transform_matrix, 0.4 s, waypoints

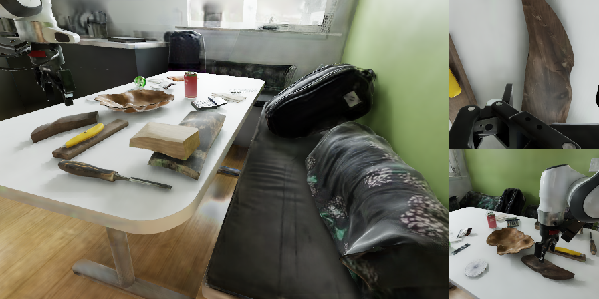R 469 213 82, -1 1 -100, -8 100 1, 88. Camera 181 -561 302, 76 46 -47, 54 -84 6
matrix: -0.997 -0.083 -0.011 0.469 -0.083 0.997 0.005 0.213 0.010 0.006 -1.000 0.082; gripper: 0.088

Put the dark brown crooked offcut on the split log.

matrix: -0.996 -0.086 -0.003 0.474 -0.086 0.996 -0.005 0.215 0.003 -0.005 -1.000 0.034
